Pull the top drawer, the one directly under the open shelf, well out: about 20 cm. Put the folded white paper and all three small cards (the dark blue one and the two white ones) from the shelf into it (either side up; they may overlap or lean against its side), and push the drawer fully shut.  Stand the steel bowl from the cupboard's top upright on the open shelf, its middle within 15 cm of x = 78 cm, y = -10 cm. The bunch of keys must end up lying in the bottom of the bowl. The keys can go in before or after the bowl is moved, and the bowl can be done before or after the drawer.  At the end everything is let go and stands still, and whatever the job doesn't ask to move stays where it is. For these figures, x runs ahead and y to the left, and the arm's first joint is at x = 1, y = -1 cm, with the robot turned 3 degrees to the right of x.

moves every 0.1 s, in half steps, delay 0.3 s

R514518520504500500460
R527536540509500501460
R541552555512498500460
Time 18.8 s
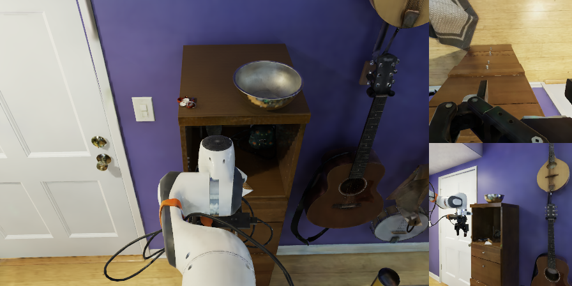C542 R499721396499600501400499500087e498636277

R552564562513498498467
R557566567513496498477
R557564567514496497487
R557564567514496497500
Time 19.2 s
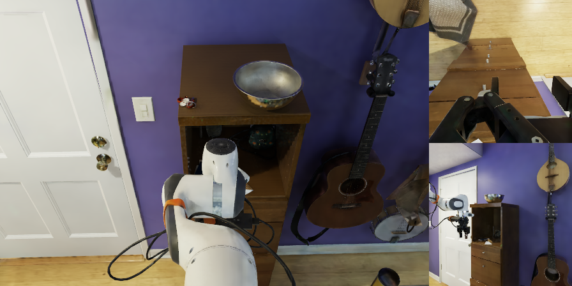C542 R501725401498600505400498501058e499635280

R558562566514496497500
R556558562512496496500
R544544548509496496500
R538536542508496495500
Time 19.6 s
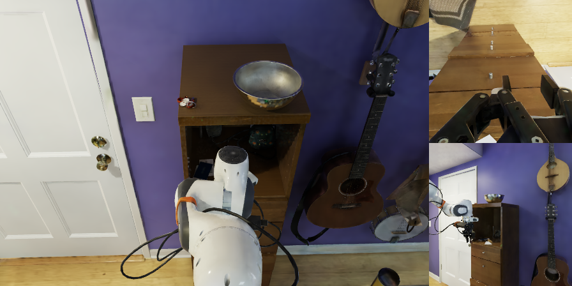C542 R508734410498599512400498501040e499633288

R533528539508496495500
R530524535507496497500
R530520532507496497500
R526518530505496499500
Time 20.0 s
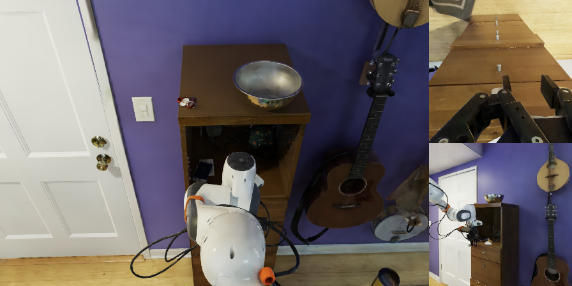C542 R513742417499599517400499500040e500632297

R523512528505498499500
R519510526
R518508525505498499500
R518508525
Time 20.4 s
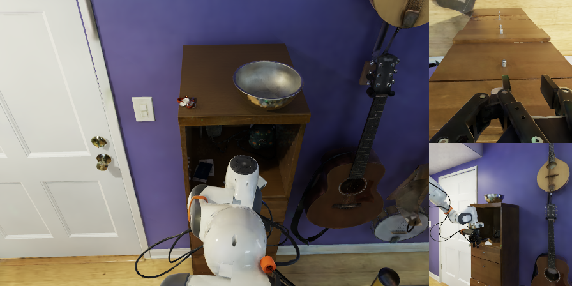C542 R516746420499598519400500500040e501632301

R518506525
R515504521
R512500519
R511498516
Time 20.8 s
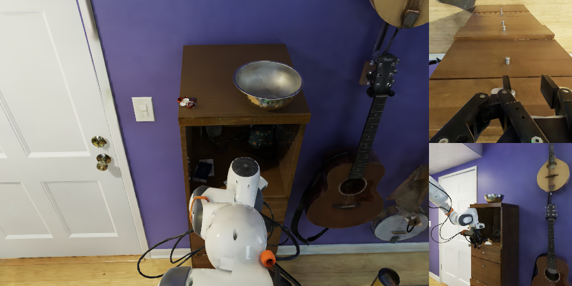C542 R518748422500598521400500500040e501632304

R510496515
R509494512
R507496511
R503498507
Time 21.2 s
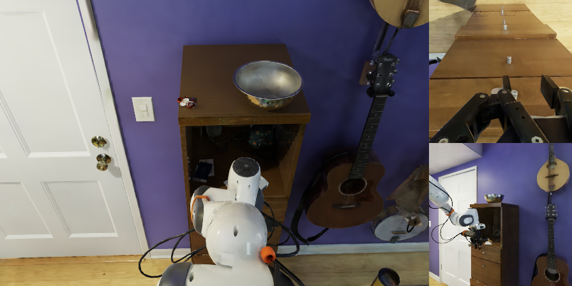C542 R519748423500598521400500499040e501632305

hold
hold
hold
hold
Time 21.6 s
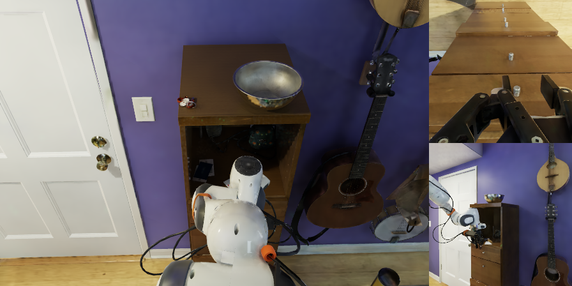C542 R520748425500598522400500499040e502632306

hold
R500516516506500513500
R501534533512502526500
R505552545516502535500
R508562549516502535500
R505550543511500525500
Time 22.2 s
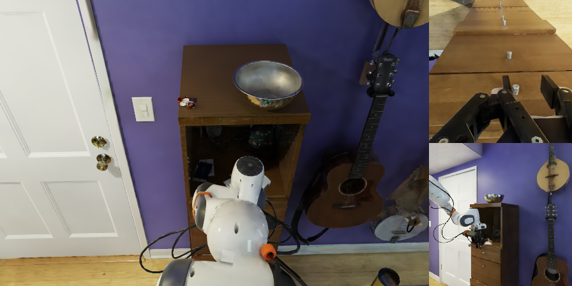C542 R519748426496597524400496499040e502632308

R498542541507500516500
R492532540505498510500
R487526537506498509500
R490520529503498507500
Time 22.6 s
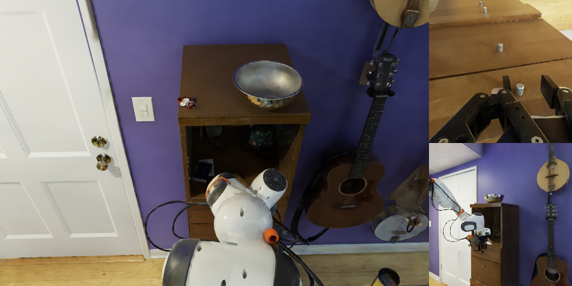C542 R521756431480593531402479500040e503633316

R491518523
R491516518
R490514517
R490514517
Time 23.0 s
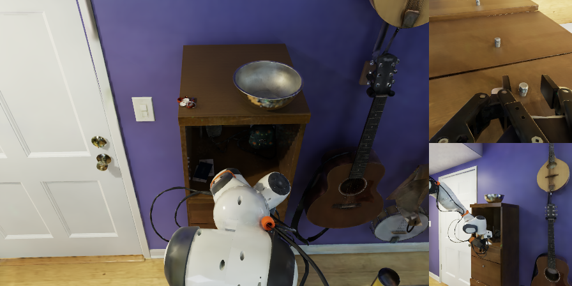C542 R520760435475591534403474499040e503635323

R490514517
R491514515
R490510513
R490506508
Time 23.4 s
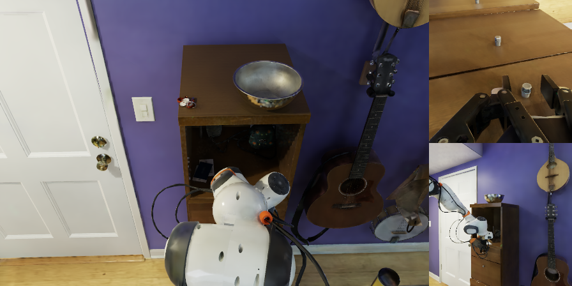C542 R520762437475591534404474499040e503636326

R491502506
R491500504
R491498504
R491498504
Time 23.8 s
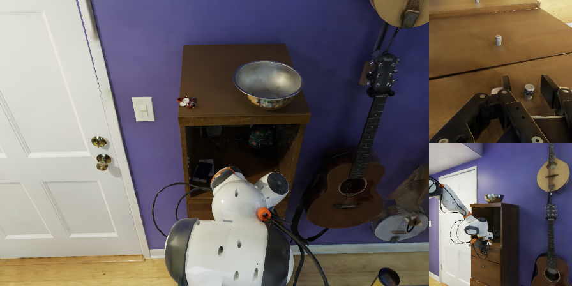C542 R520764438475591533404474499040e503637328

R492498502
R495500501
hold
hold
hold
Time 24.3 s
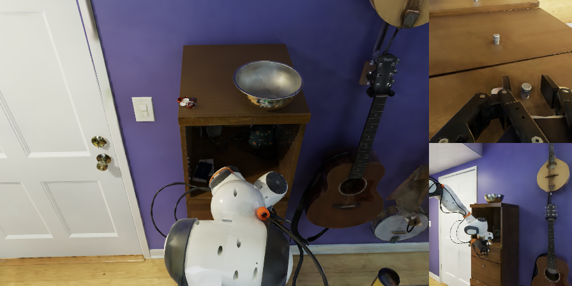C542 R519764439475591534404474498040e503637329

R503500499500502500460
R501500498500502500460
R501500498500502500463
R499500497500500500473
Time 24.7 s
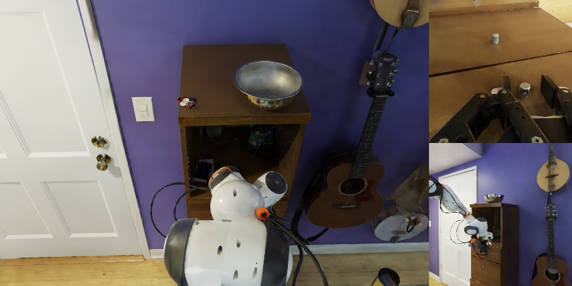C542 R519763439475591534404474498038e502637329

R499502497500500500484
R499502497500500500488
R499502497500500500488
R499502497500500500488
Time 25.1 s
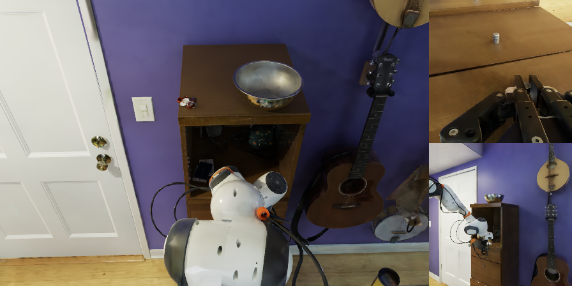C542 R519763439475591534403474498012e502637329

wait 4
R501502468
R501502437
R500502418497500501490
R500502392
R500502376496498500490
R500502376496496500490
R502502370494496499490
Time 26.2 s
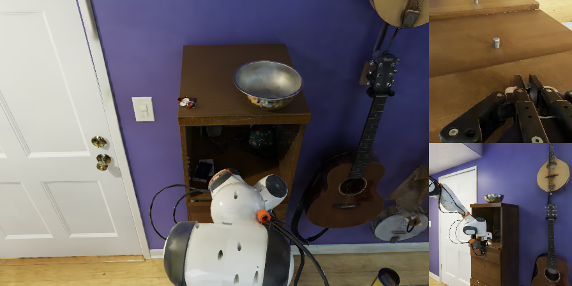C542 R519763436475591534403474499012e503636325

R501502367494496499490
R501500374494494499490
R501500372494496499490
R501500374494496499490
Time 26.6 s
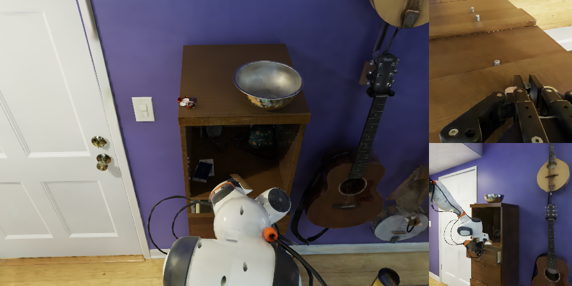C542 R519763425475591534404474500012e503634317

R503500380494496499490
R501500405494496499490
R502500415494496499490
R501500426494496499490
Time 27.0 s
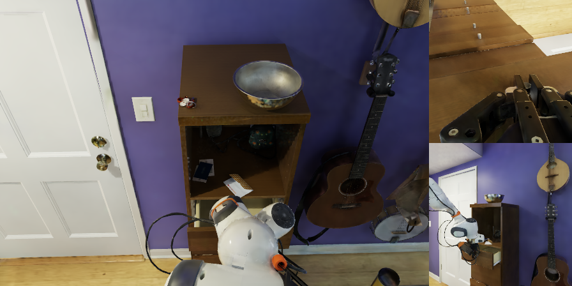C542 R519763409475591532404474499012e504632303

R502500431494498499490
R502500436494498499490
R502500443494498499490
R502500447494498499490
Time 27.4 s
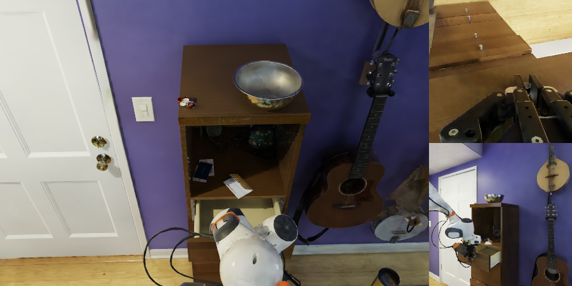C542 R519763400475591532404474499012e504633294

R501500452494498499490
R500500453494498499490
R502500454494498499490
R502500459494498499490
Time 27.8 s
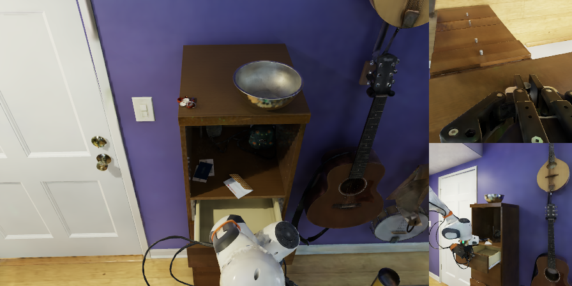C542 R519763395475591532404474499012e503633288

R501500463494498499490
R503500469494498499490
R502500473494498499490
R501500475494498499490
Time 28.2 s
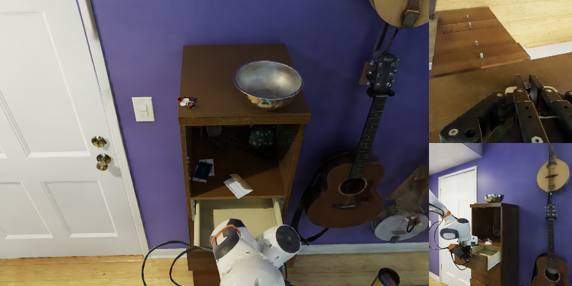C542 R519763392475592531404474499012e503634285

R500500477494498499490
R501500479
R501500487
R500500493
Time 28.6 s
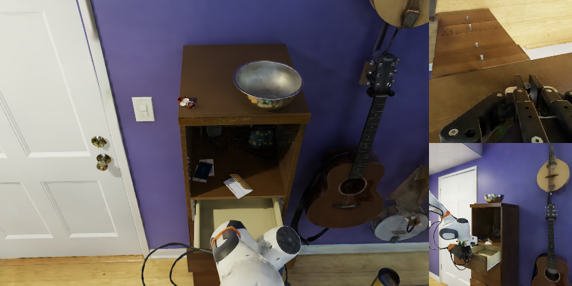C542 R519763391475592531404474499012e502634284

hold
hold
hold
hold
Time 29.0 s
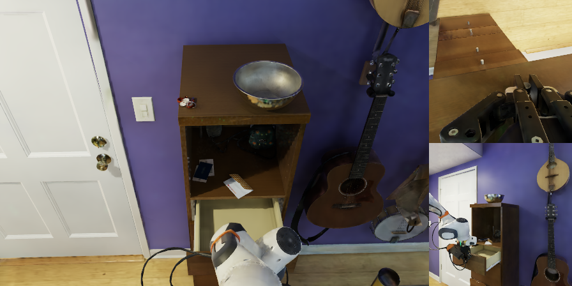C542 R519763388475592529403474499012e501634282

R501500503500500500540
R501500503500500500540
R501500503500500500540
R501498505502500501534
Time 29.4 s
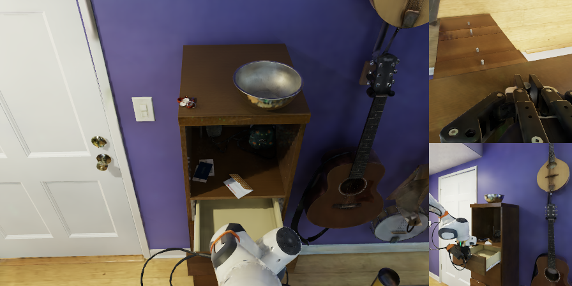C542 R519763388475592529403474499013e501634282

R501498505502500501524
R501498505502500501514
R501498505502500501505
R501498505
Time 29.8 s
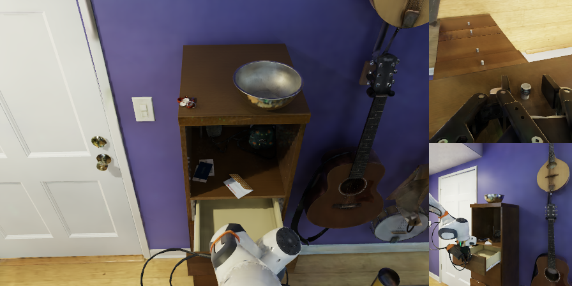C542 R519764388475593528403474499047e501634282

R501498505
R501498505
R501498505
R501498505
R500500504
R498500503
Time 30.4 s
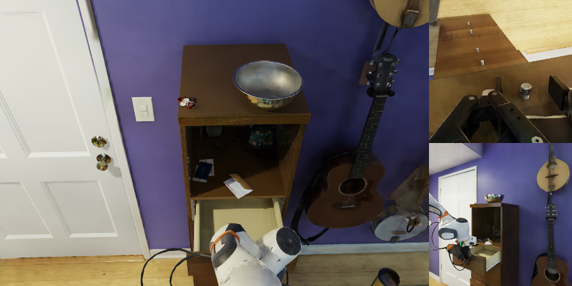C542 R520764388475592529403474499056e501634282

R503466490501498498500
R512430477500496496500
R515388479500492488500
R517356480502492480500
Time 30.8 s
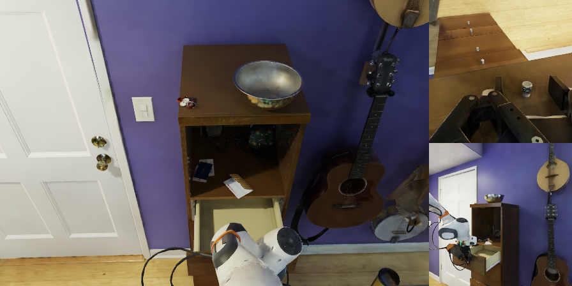C542 R520763388475592529403474500056e501634282

R509360505504488470500
R503376525504486463500
R498412550503484460500
R496444565500484458500
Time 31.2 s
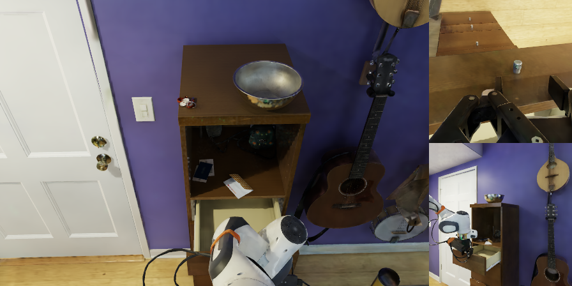C542 R521750389476593529403477493056e495638272

R498474557496488465500
R500484570496488465500
R501486580497488463500
R501486575499488467500
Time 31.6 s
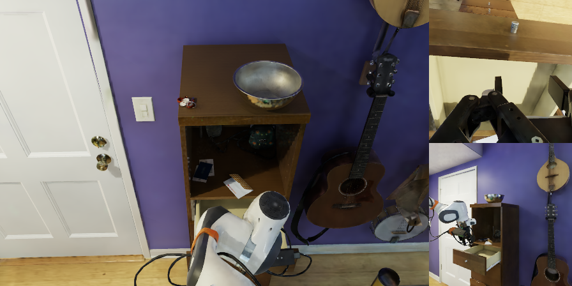C542 R520734396490594532402496482056e490640266

R501490583499488467500
R503492588500488465500
R507494586500490465500
R508502591502490466500
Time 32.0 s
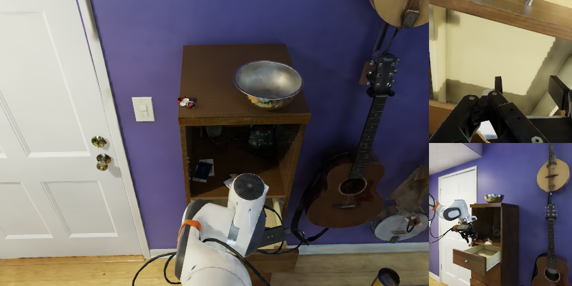C542 R518731407502594533404511474056e489637274

R509506597502490466500
R509510601502488466500
R508512606501488468500
R506512609503488469500
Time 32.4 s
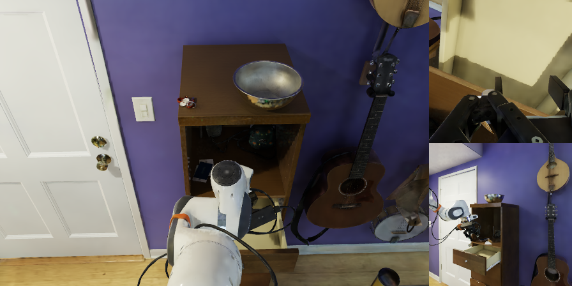C542 R516729419514592536410527466056e489635284

R506512606503488472500
R506510583502492478500
R503508572502494480500
R504506563503496483500
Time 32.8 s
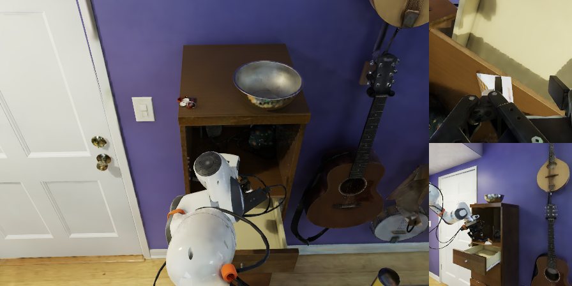C542 R516730433526589538419542459056e489633298

R505502557505496484500
R505502550504496486500
R506502541503498488500
R505502534503498490500
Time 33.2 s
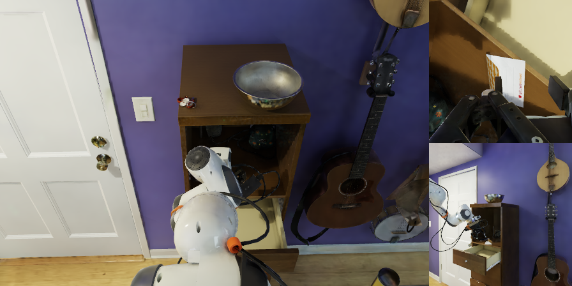C542 R516731443532586541425549455056e492633308

R506502529503500490500
R507502527503500490500
R506502525502500489500
R506502525501500491500
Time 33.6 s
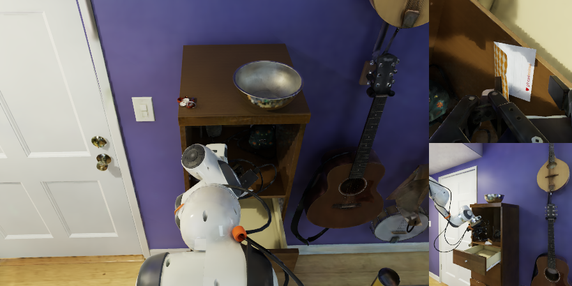C542 R515732448535584543429553453056e494633313

R507500516501502494500
R510500511501504494500
R511498505501506494500
R511498502501506494500
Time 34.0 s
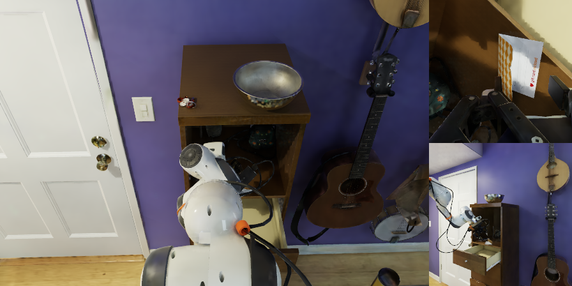C542 R515732451536582544432555452056e495633316

R509498501500506496500
R509498501500504496500
R507498500
R504500500
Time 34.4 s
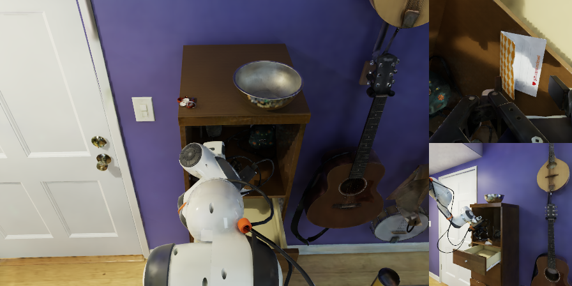C542 R515732452536582544432556452056e496633317

hold
hold
hold
hold
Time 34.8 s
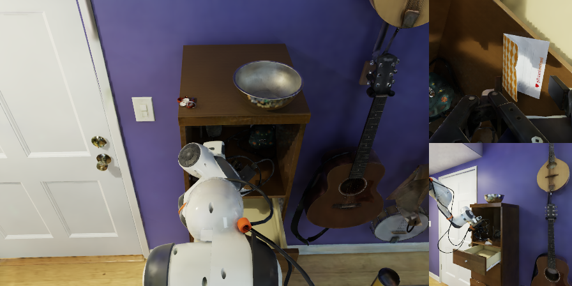C542 R516732452539581544432557454056e496633317

R512506512
R522512522
R527518528
R522516525
R518516525
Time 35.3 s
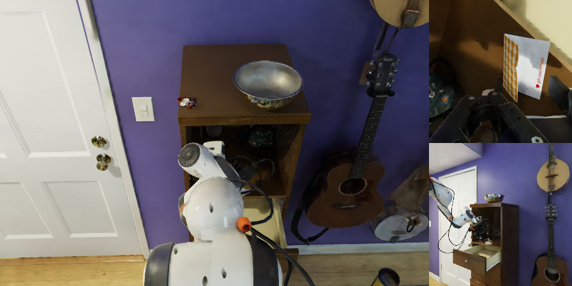C542 R517732453539581544433558454056e496634318

R514512523
R514510520
R515510518
R513508517
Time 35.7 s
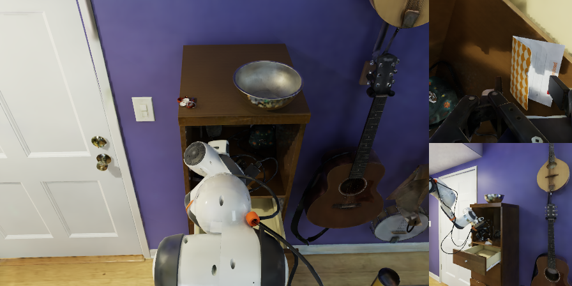C542 R520734456539581543432557454056e500634322

R513508517
R513508517
R510506511
R508506507
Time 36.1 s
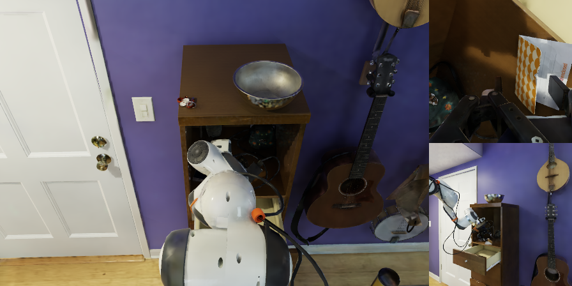C542 R522735459539581543432557454056e502635324

R502504504
R502502501
hold
hold
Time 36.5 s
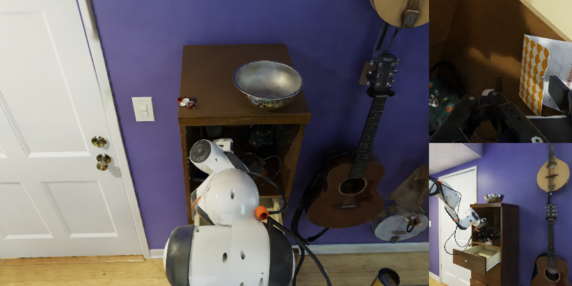C542 R523736460539581543432557454056e503636326

hold
hold
hold
R495500501500496500460
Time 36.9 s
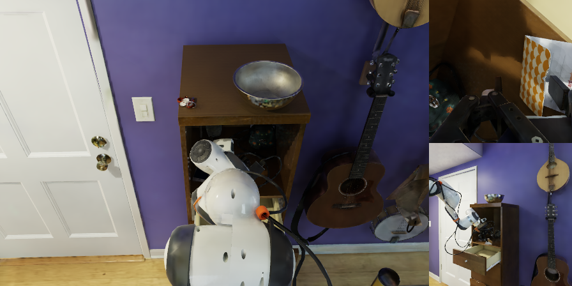C542 R524736460539581543432557454056e503636326

R495500501500496500460
R497500501500498500460
R500500500500498500460
R500500500500498500467
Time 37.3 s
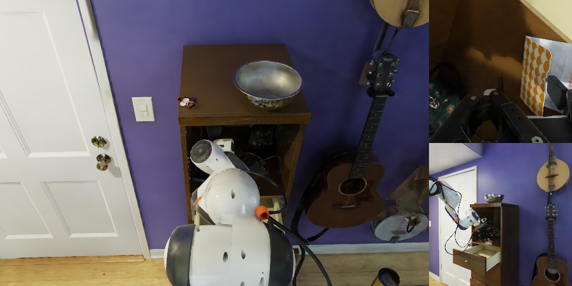C542 R524736460539581543432557454048e503636326

R500500500500498500477
R501500498500498500487
hold
R498504496
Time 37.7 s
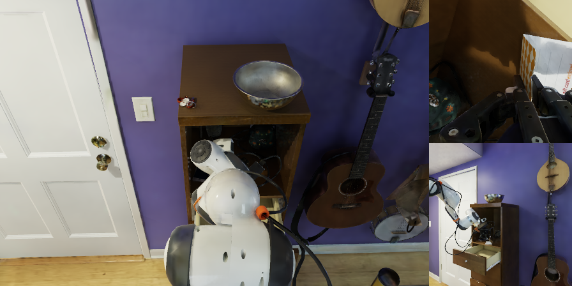C542 R523736460539581544432557454013e503636326

R499504495
R500502496
R500502496
R500502496
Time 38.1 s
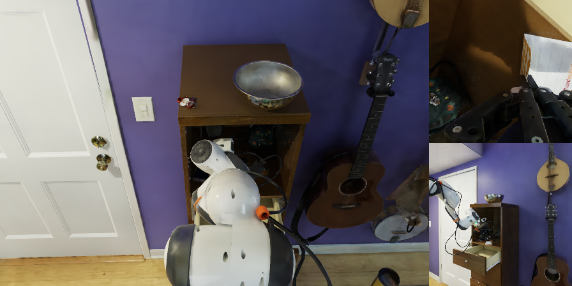C542 R523736461538581544433557454003e503636326

R500502496
R499486483
R500470469
R499462441
R497454416497502501497
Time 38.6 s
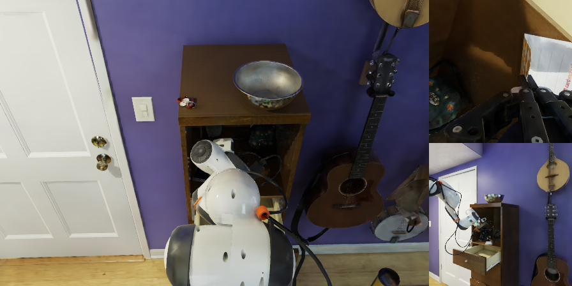C542 R523736461538581545433558453002e503636326

R499456417
R484464411493502503497
R467472408490502508497
R454480409487502511497
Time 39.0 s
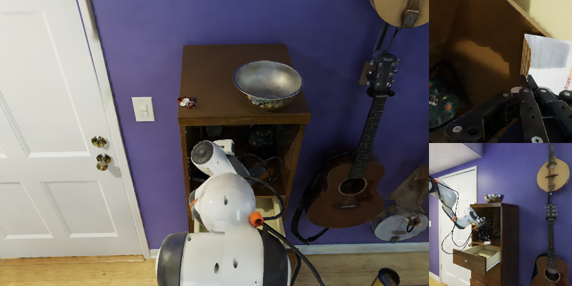C542 R523734455537582544433556452002e499634320

R447484407483502513497
R440488405479502515497
R442490411479502515497
R451518426481502516497
